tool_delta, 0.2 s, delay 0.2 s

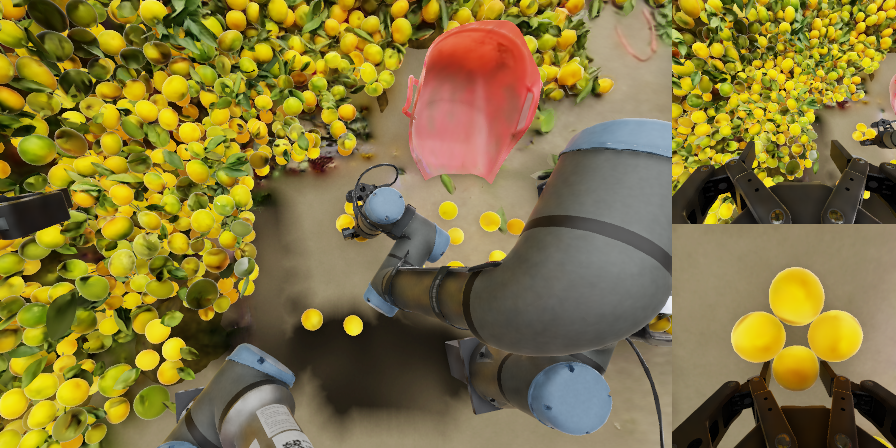R 154 932 177, 0 100 0, 96 0 28, 60. L -303 351 94, -6 87 48, 99 0 13, 88. Camera 958, 8 97 21, 100 -8 0

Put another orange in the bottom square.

R499501481500500500499
